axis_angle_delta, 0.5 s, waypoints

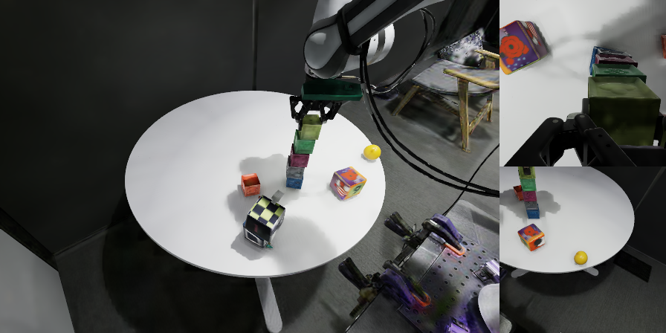R 592 -36 241, 0 0 -100, 65 76 0, 54. Camera 228 486 687, 55 -45 -71, -62 -78 1

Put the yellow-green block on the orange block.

position: -0.3 0.0 0.1; rotation: 0.00 0.00 1.00 0.5; gripper: 1.3
